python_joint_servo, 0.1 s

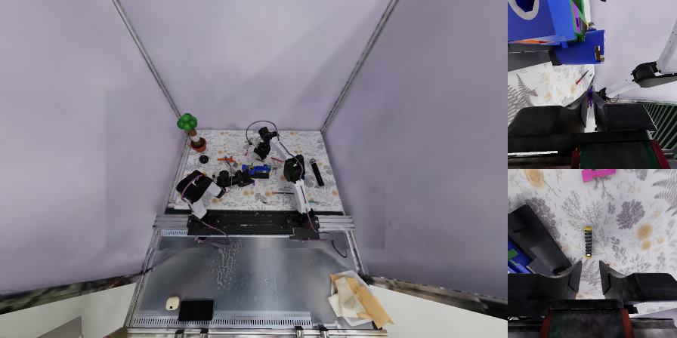R joints 26 139 129 -64 -13 -38, 455 -68 69, 16 32 -93, 91 -41 2, 39. L joints -32 101 21 68 34 -76, 242 11 97, 39 -90 -17, -5 -20 98, 9. Camera -175 -4 972, 50 0 -87, 1 -100 0
right.servo_j([0.450, 2.421, 2.248, -1.115, -0.221, -0.668])
right.gripper.move(0.039)
left.servo_j([-0.562, 1.765, 0.363, 1.190, 0.588, -1.333])
left.gripper.move(0.009)

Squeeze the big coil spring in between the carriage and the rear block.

right.servo_j([0.453, 2.453, 2.194, -1.046, -0.237, -0.651])
right.gripper.move(0.038)
left.gripper.move(0.000)
